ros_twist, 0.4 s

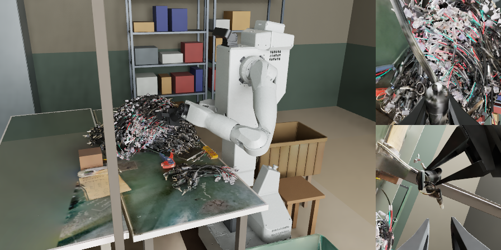R 397 -92 257, 91 42 0, -17 37 91, 23. L 467 -34 239, 31 -76 -57, -10 -63 77, 23. Camera 956 1706 881, -32 -88 -34, -94 34 0

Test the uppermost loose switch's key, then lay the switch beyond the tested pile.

right_twist: {linear: {x: 0.024, y: 0.052, z: -0.018}, angular: {x: -0.11, y: -0.08, z: -0.04}}
right_gripper: {position: 0.024}
left_twist: {linear: {x: 0.056, y: 0.034, z: 0.029}, angular: {x: -0.10, y: 0.10, z: 0.21}}
left_gripper: {position: 0.000}
